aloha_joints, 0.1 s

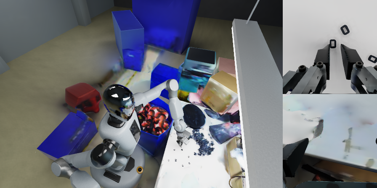R joints -119 72 71 135 26 -28 -32, 300 -337 179, 80 21 -57, 24 -97 -1, 98. L joints -38 -37 109 -103 -112 27 -23, 447 264 26, 24 -10 -97, -38 -92 0, 19. Camera 309 -410 1347, -26 64 -72, 93 38 0
[-0.655, -0.643, 1.894, -1.805, -1.959, 0.476, -0.396, 0.19, -2.082, 1.262, 1.237, 2.362, 0.445, -0.491, -0.562, 1.00]

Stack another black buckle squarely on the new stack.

[-0.657, -0.641, 1.895, -1.802, -1.959, 0.478, -0.393, 0.20, -2.082, 1.262, 1.237, 2.362, 0.445, -0.491, -0.562, 1.00]
